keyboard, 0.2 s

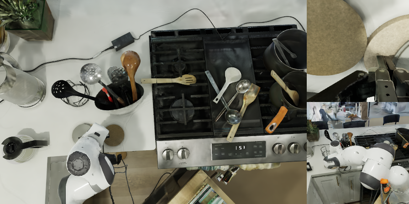R -262 917 56, -12 94 32, -98 -6 -21, 0. Camera 942, 0 98 22, 100 0 0

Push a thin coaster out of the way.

> d2 s2 e4 x1
